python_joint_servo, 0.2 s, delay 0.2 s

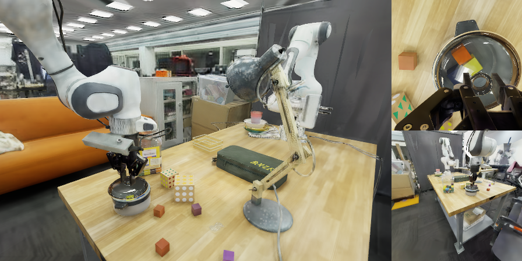R joints 9 20 -12 -133 17 152 -28, 517 -21 102, -1 7 -100, -18 98 7, 30. Camera 143 -477 440, 84 46 -29, 49 -87 1
arm.servo_j([0.160, 0.352, -0.203, -2.320, 0.289, 2.645, -0.489])
arm.gripper.move(0.030)

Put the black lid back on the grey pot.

arm.servo_j([0.137, 0.377, -0.183, -2.296, 0.291, 2.647, -0.495])
arm.gripper.move(0.000)
